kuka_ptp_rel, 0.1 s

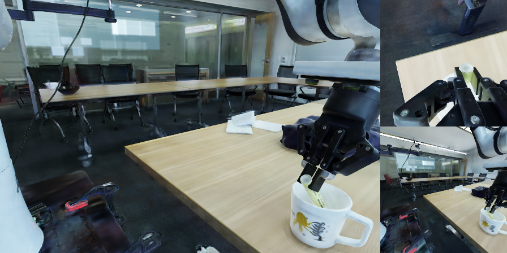R joints -30 29 3 -105 -7 105 -8, 441 -255 126, -47 13 -88, 29 96 -1, 18. Camera 74 -387 322, 60 75 -29, 78 -62 1

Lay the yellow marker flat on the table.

PTP_REL {A1 -0.12, A2 -5.54, A3 0.16, A4 -5.81, A5 0.81, A6 4.20, A7 -0.68}
GRIP(0.0)
